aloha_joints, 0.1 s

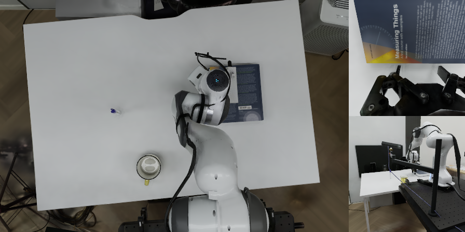R joints 1 58 -7 -92 13 150 -102, 661 -72 20, 0 0 -100, -100 3 0, 84. Camera 527 79 1237, 4 -1 -100, -9 -100 1
[0.009, 1.018, -0.116, -1.601, 0.220, 2.611, -1.781, 1.00]

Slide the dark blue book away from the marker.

[0.001, 1.015, -0.112, -1.603, 0.220, 2.610, -1.788, 1.00]
